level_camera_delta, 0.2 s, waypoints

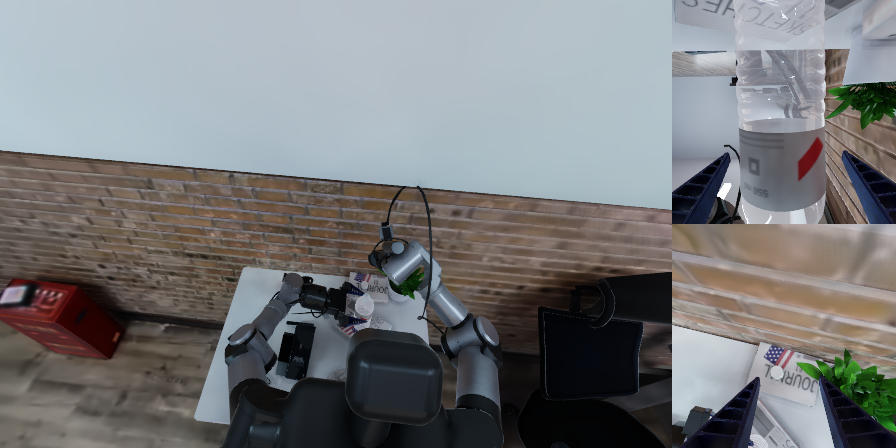R 188 967 682, -11 74 66, 99 0 17, 53. L 133 1100 545, 94 33 -7, 8 0 100, 100. Camera 1265, 2 76 65, 100 -3 0

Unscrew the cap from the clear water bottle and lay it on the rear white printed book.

R500500500500501500501 L460460500500499501501
